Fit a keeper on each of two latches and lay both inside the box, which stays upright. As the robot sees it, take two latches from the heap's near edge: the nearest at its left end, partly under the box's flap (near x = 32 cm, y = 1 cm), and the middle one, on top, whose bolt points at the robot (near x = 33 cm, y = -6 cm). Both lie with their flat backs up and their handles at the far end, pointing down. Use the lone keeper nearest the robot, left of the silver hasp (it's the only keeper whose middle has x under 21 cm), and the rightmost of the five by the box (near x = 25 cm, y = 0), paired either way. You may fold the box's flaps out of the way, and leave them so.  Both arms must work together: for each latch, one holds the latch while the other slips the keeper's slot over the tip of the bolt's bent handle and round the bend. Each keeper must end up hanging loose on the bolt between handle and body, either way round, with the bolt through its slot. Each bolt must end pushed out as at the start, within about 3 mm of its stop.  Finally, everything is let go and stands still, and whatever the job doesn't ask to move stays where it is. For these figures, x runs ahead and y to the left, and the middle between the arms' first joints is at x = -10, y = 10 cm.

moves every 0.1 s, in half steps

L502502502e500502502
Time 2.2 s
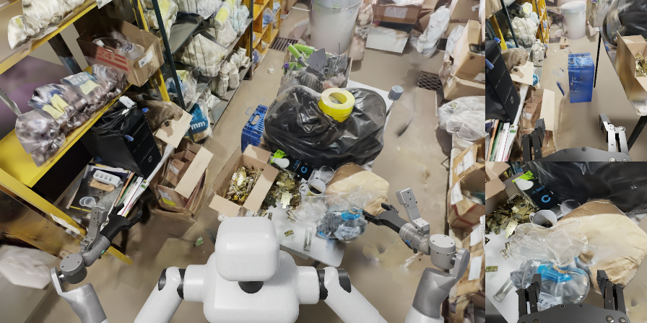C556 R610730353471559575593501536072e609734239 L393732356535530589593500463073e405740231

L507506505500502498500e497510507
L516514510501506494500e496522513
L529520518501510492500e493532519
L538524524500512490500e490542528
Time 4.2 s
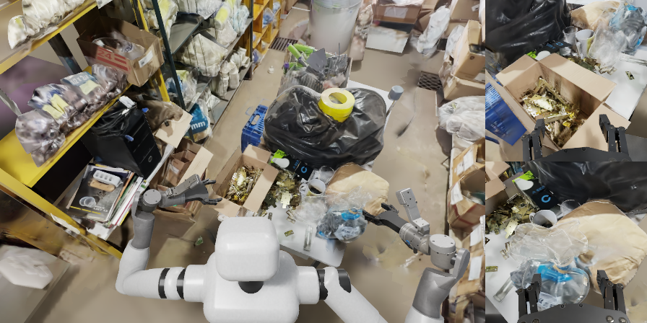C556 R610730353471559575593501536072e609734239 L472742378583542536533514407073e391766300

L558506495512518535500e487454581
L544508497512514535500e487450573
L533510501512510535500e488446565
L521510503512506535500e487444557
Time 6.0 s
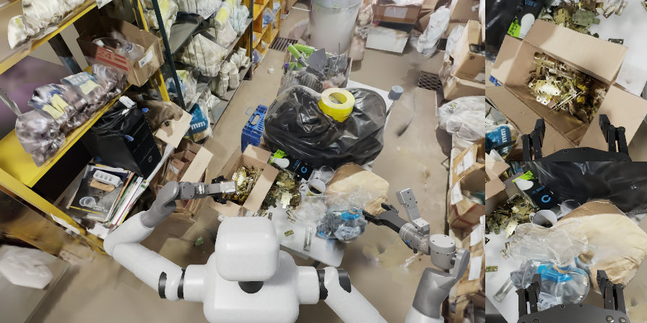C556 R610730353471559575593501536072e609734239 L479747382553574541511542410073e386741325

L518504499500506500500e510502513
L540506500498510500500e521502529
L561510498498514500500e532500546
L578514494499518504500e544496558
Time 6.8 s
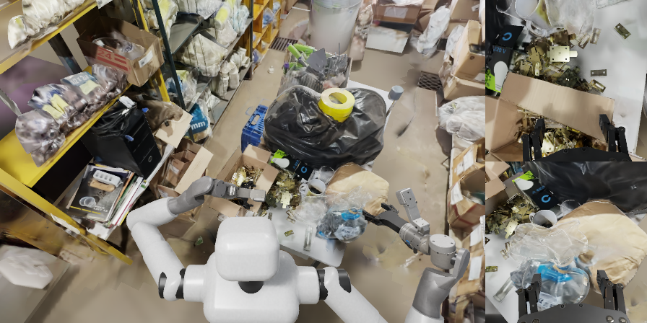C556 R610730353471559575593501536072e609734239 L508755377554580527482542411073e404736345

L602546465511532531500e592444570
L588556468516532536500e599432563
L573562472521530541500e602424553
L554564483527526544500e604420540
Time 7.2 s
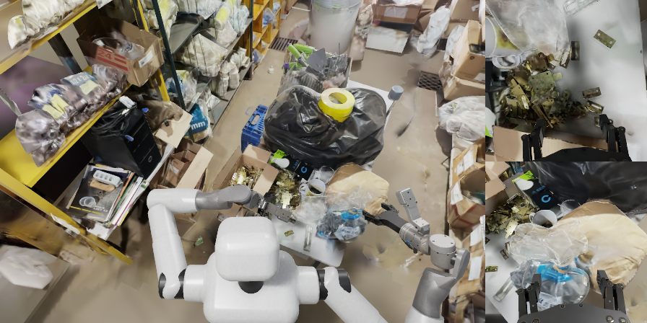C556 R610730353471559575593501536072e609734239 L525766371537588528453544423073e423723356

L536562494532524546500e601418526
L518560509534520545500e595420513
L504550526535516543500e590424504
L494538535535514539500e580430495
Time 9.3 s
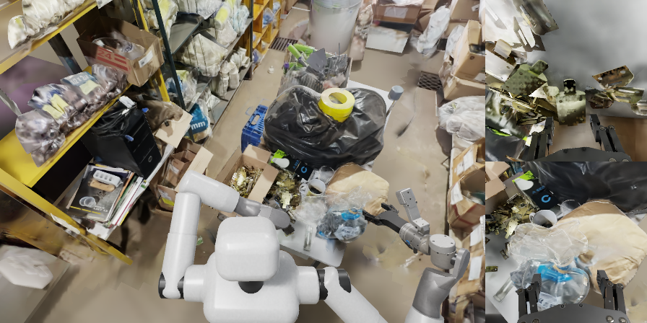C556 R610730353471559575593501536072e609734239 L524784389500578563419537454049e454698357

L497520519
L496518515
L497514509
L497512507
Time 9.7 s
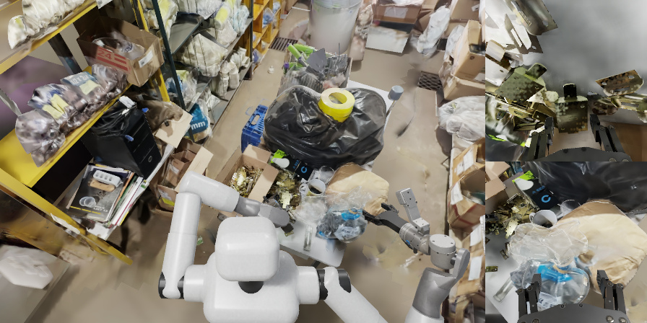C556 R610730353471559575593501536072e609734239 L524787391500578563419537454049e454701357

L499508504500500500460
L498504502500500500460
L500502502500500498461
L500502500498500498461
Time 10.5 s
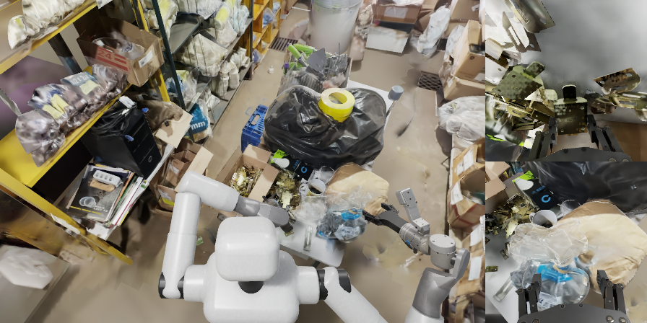C556 R610730353471559575593501536072e609734239 L523786391499578562419536453040e454699357

L506480477
L507484481
L507488483
L508490485
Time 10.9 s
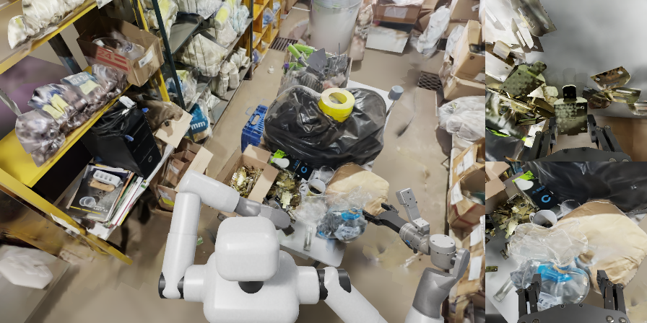C556 R610730353471559575593501536072e609734239 L524784387499578562419536453040e455697356

L509490482
L506490485500502498490
L507486483
L509482480498500498490e507474491
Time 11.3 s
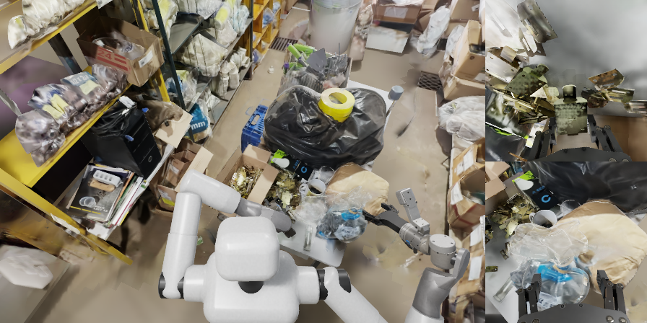C556 R610730353471559575593501536072e609734239 L525782384500579561420536453040e456696356

L510484484e508474489
L511476492
L511474490
L509478492
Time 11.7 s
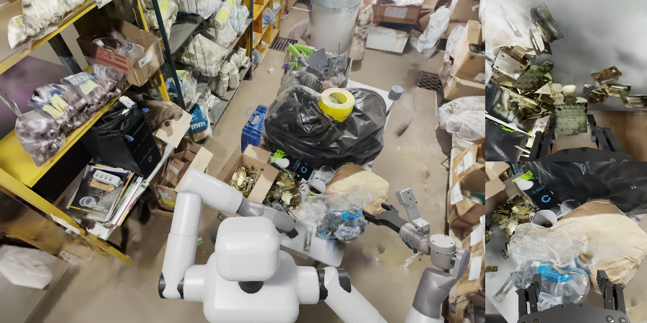C556 R610730353471559575593501536072e609734239 L527778382500579561420537453040e457692354

L505488495
L502496498
hold
hold
L506498501500504498490e492502503
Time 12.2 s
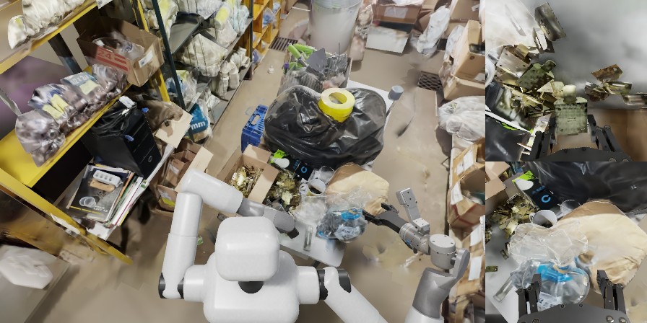C556 R610730353471559575593501536072e609734239 L527777382501579561419537454040e457691354

L519492507501510492490e479510507
L535486519501516482490e460522515
L547478525503524471490e440536520
L554466532506528463490e422548521
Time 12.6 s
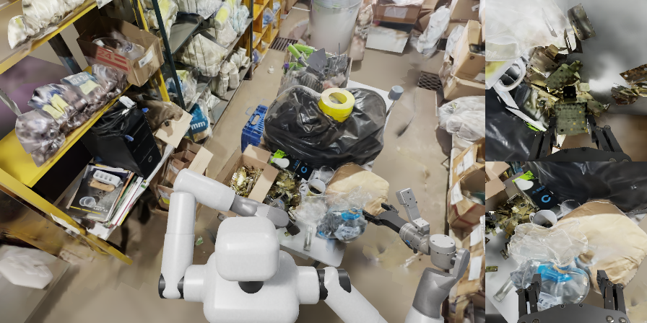C556 R610730353471559575593501536072e609734239 L536773386521575562420550467040e448696356

L554452534507530458490e409560517
L548436535513532453490e398570510
L534422533518532448490e387578500
L513412530520530446490e380584485
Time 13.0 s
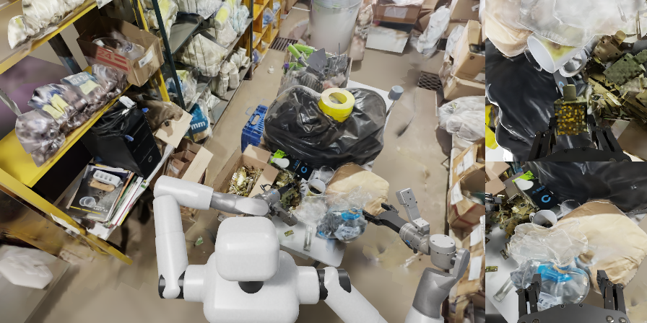C556 R610730353471559575593501536072e609734239 L545757393559553561437578493040e428710357

L490404524524528448490e380586469
L466402514529526451490e379584453
L445412499531524456490e385576437
L428424483533522464490e391566424
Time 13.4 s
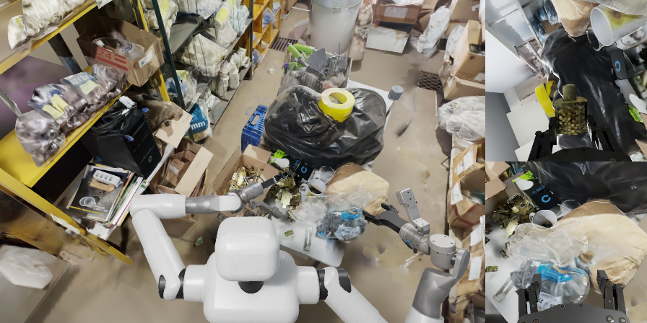C556 R610730353471559575593501536072e609734239 L539737394583516554468592523040e405725347

L420440466532522473490e399554415
L419454452529520479490e410540409
L424472443526520486490e425526409
L433486438523520490490e438516415
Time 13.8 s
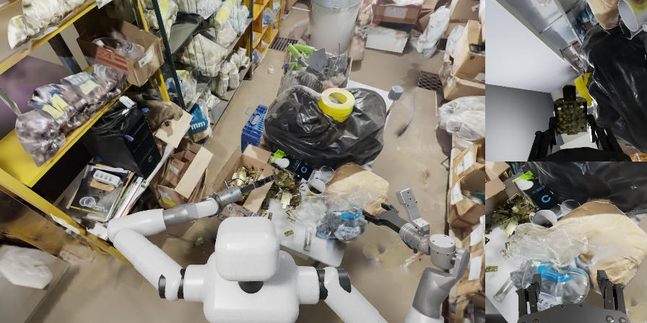C556 R610730353471559575593501536072e609734239 L524728384591493540486587547040e388732331

L442498440519516495490e449506423
L455504444514514500490e462500437
L468506454508512501490e474498452
L482504475504506501490e485498472
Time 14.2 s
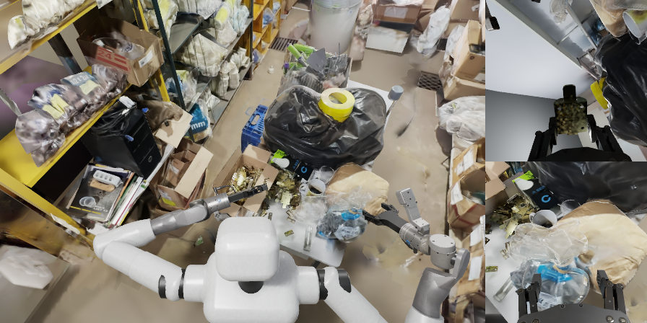C556 R610730353471559575593501536072e609734239 L517728374595489530492583556040e381732319

L492504489e494500489
L497500496
hold
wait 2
L492494503505498495490e499504496
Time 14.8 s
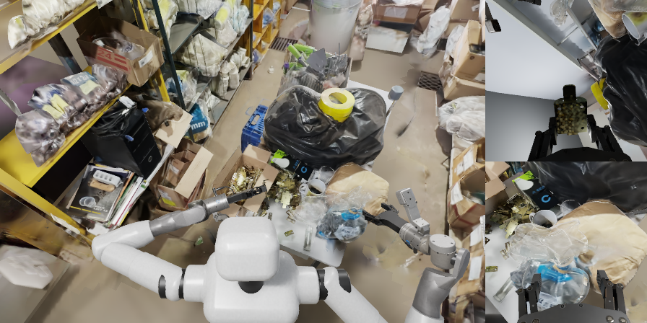C556 R610730353471559575593501536072e609734239 L516728373595489530492582556040e380732318

L478478512516492487490e495512485
L453460520531482479490e491518471
L431450513544478473490e487522458
L421452488554480473490e486520450
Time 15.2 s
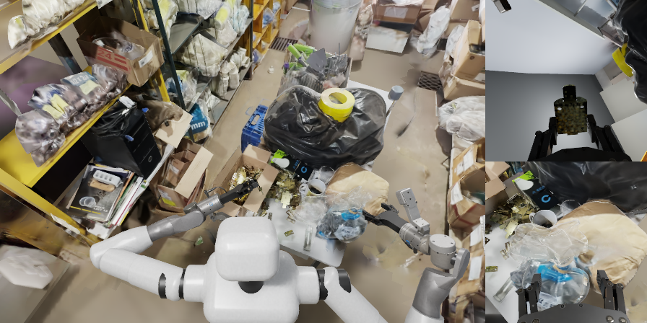C556 R610730353471559575593501536072e609734239 L506718374587465533497564577040e379736312

L420464458561482476490e487516445
L428478431562488482490e487510445
L446496417555494491490e488504451
L464508425546498497490e492498463
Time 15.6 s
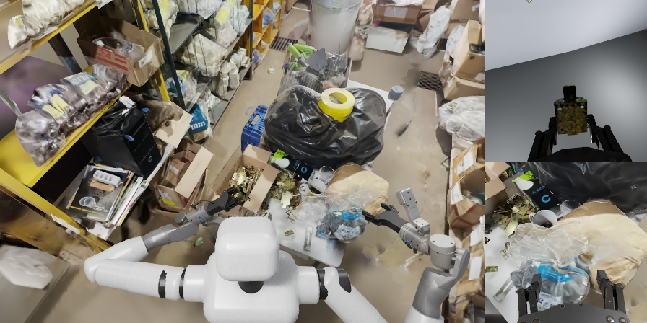C556 R610730353471559575593501536072e609734239 L493713359581443517497525597040e376738302

L478512451528500500490e495498479
L491508483510498500490e498498490
L496504499
hold
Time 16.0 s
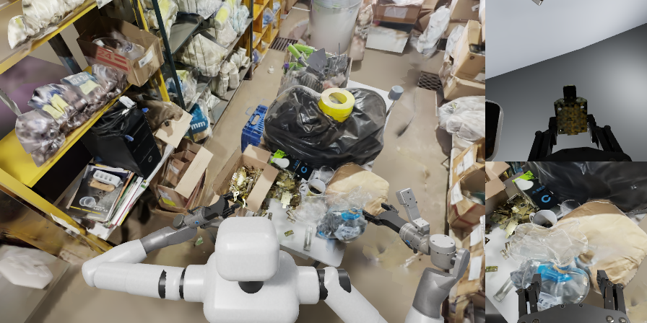C556 R610730353471559575593501536072e609734239 L491714355580442513496517599040e376737300

hold
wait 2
R468490491506490501500e489514494
R412474468520470501500e469538483
R397472462524466500500e461546482
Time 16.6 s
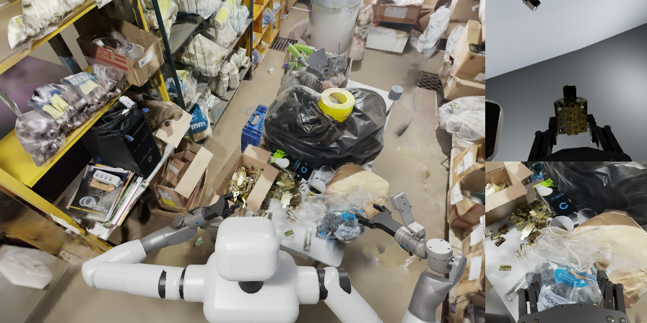C556 R599726349461552576588498547072e606738238 L491714355580442513496517599040e376737300

R446486478512484500500e476528492
R487498494
hold
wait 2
R496500503502498500500e501504504
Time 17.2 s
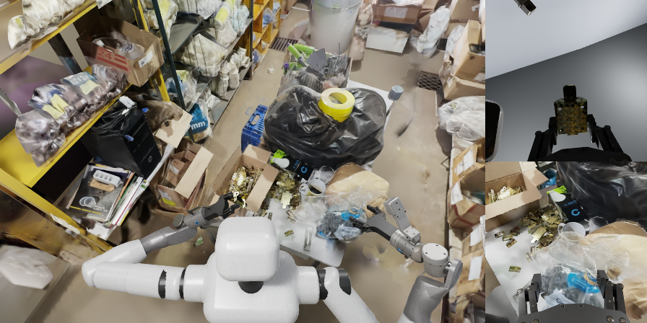C556 R595725347457550576586496551072e604741238 L491714355580442513496517599040e376737300

R486502512504490499500e508506513
R471502523508480497500e520508525
R459502533511472494500e530510538
R446502541515464492500e536512549
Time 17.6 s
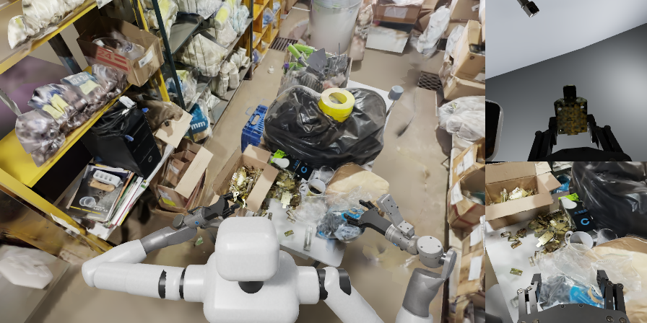C556 R588726352448547571577489563072e608742243 L491714355580442513496517599040e376737300

R430504546518458489500e542510562
R418506546522452486500e546506570
R410508543522446484500e547498578
R405512538521444482500e548486585
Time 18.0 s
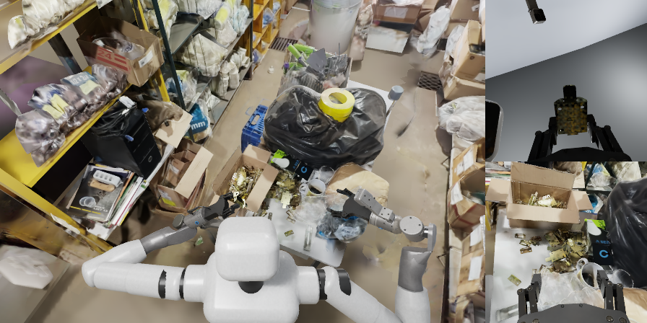C556 R572728361430544557549471582072e617742257 L491714355580442513496517599040e376737300

R401516528523442478500e546478586
R404522518523442476500e542468584
R410530508522444472500e536458583
R423538500520446471500e530448576
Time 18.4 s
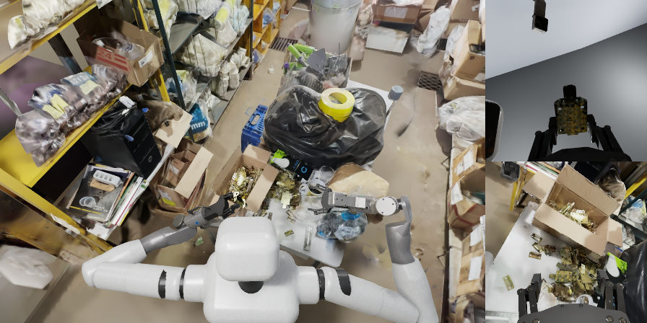C556 R553733364420550533506452587072e625735273 L491714355580442513496517599040e376737300

R436542492518448471500e525440569
R454548489516452471500e520436560
R471550486514456471500e514436548
R488550486510462472500e508436539
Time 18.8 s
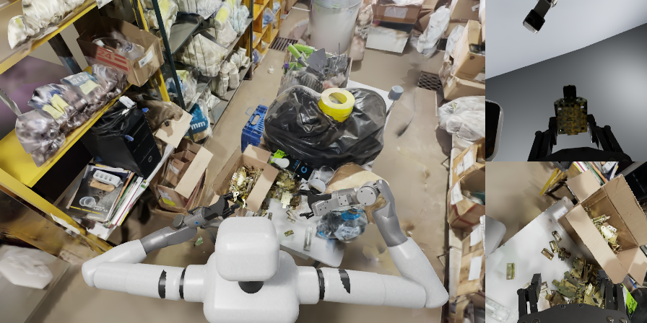C556 R544742361423562514471445578072e629725284 L491714355580442513496517599040e376737300

R500546486508468474500e505440530
R510540486507474479500e501446520
R514534488503480483500e500458514
R513526490500486488500e500466510
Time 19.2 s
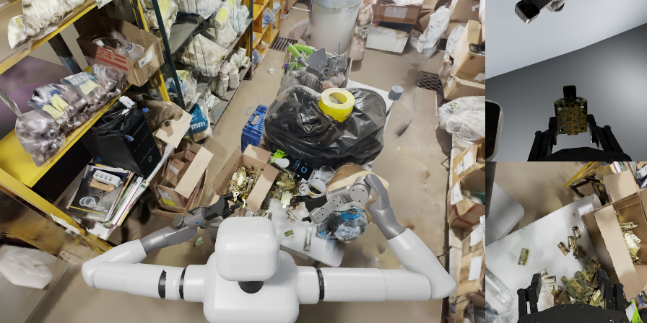C556 R546750358432574503446448567072e629714288 L491714355580442513496517599040e376737300

R509516494501492492500e499476506
R504504499e498484502
hold
R500496502
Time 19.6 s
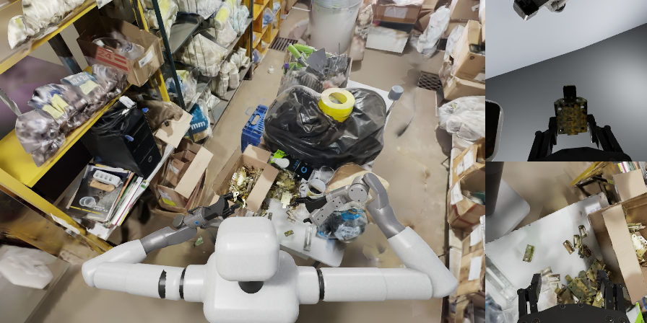C556 R547752357434575501444450565072e629712289 L491714355580442513496517599040e376737300

hold
hold
hold
Re500492500
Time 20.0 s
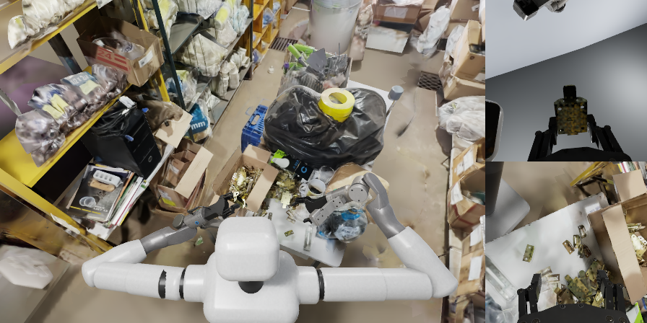C556 R547752357434575501443450565072e629712289 L491714355580442513496517599040e376737300

R500502500e500496500
R502504502e500502500
R502510500502498500500e500510500
R500514498e500514498
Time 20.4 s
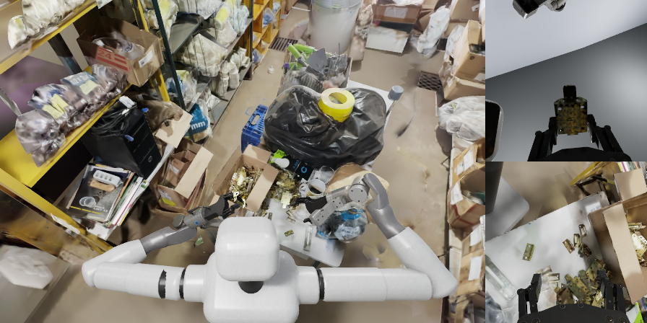C556 R547753358434576502443449564072e629713288 L491714355580442513496517599040e376737300

R497514496502496502500e500516500
R493518497504494501500e500522500
R489520496504494501500e500526502
R487522492504492501500e499534506
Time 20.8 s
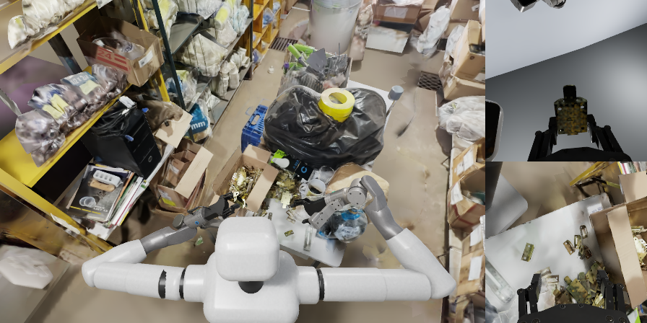C556 R546756358434575502442447561072e629714288 L491714355580442513496517599040e376737300

R483522493504488501500e498544512
R478524491504486501500e497556519
R470530489506484501500e496570527
R459538484506478499500e494584535
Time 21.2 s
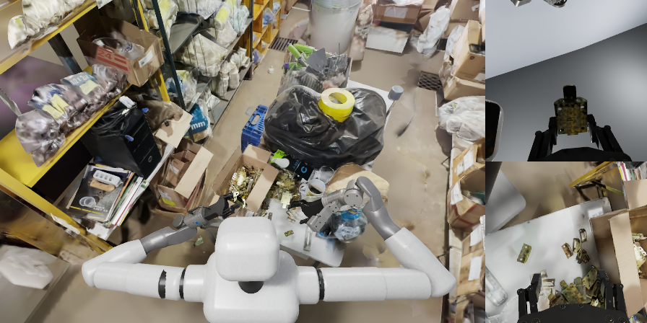C556 R543758358434575502438444554072e629714290 L491714355580442513496517599040e376737300

R450540480508474499500e491594546
R444542477508468499500e489602556
R441540473508466497500e485608561
R449534474507468495500e483606557
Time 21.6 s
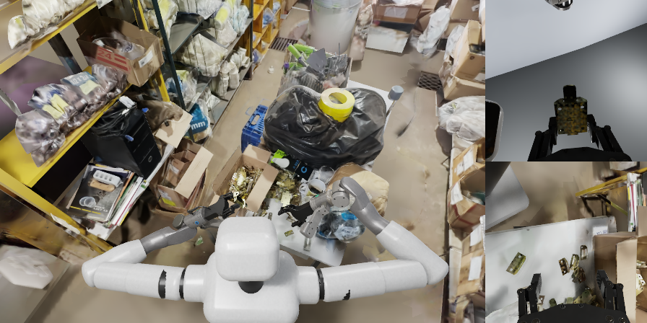C556 R534764355436577495427442536072e628714299 L491714355580442513496517599040e376737300

R457532474509470491500e481602556
R461534474508470489500e479598556
R465536473510468486500e477592558
R474536474510468484500e477582556
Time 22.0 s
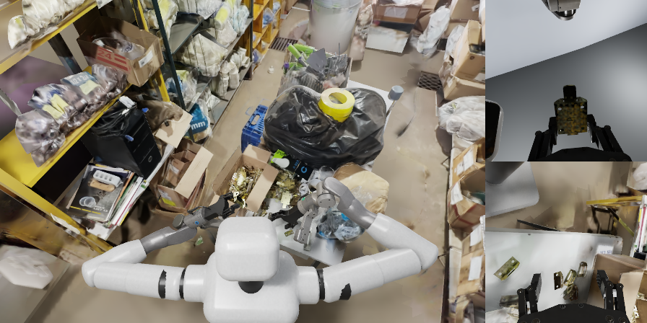C556 R527770352445583491417446515072e626715309 L491714355580442513496517599040e376737300

R481536473509468480500e476570554
R492538475511468478500e476556552
R501538480510470476500e477540546
R509538482510472476500e478524542
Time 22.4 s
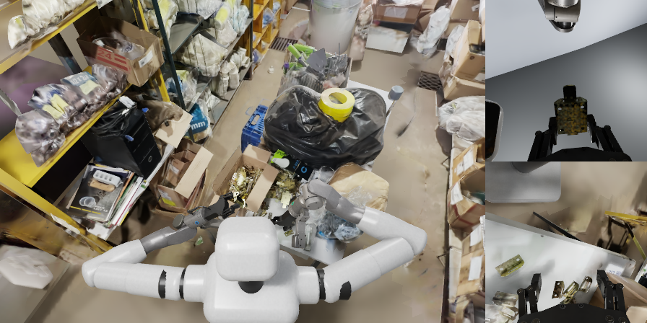C556 R527776350461591490409460492072e622714319 L491714355580442513496517599040e376737300

R516536485510474474500e480504538
R524534488510476474500e481486533
R529532493508478474500e482466527
R537522502510480474500e483452523
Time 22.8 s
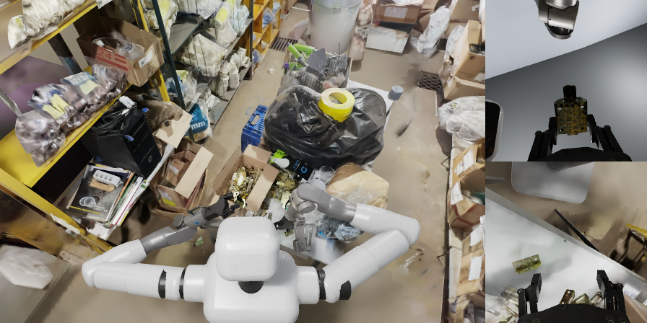C556 R531782349478597492406476475072e618712324 L491714355580442513496517599040e376737300

R542516507512482474500e484448517
R544514509510486476500e486450512
R542512509509488478500e487454508
R540508510507490481500e489460506
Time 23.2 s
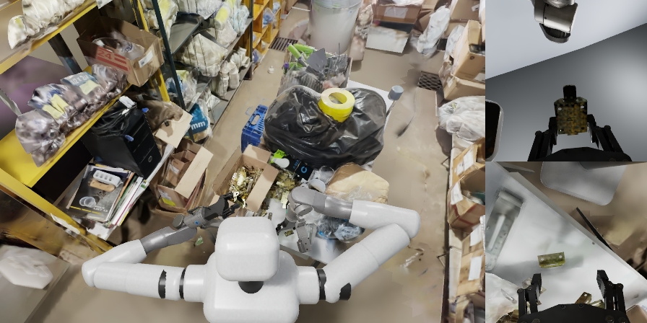C556 R538785351493600497407492465072e616704327 L491714355580442513496517599040e376737300

R533504507505492483500e490468504
R527502506504496487500e492474501
R519502503503498491500e496482499
R512502500e498488498
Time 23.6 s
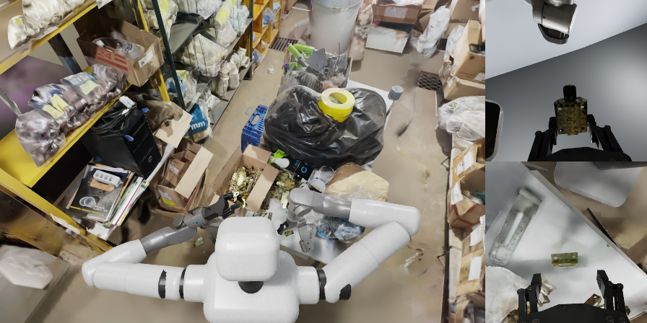C556 R542785352499600500407499463072e615701327 L491714355580442513496517599040e376737300

R510502498
R508502499
R508502499
R508502499
R506500499
